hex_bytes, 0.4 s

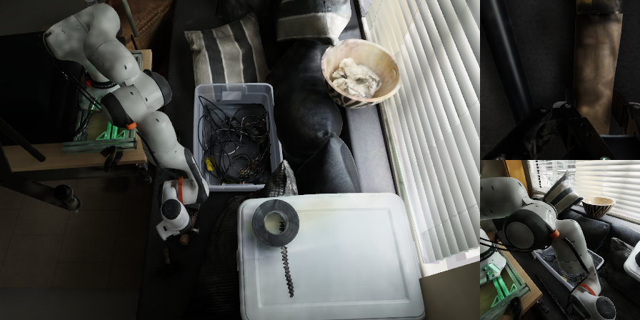R -241 1445 371, 1 100 0, 98 -1 -19, 39. Camera 1149, 0 89 45, 100 0 0

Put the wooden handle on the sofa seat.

8008008008057E88005EB
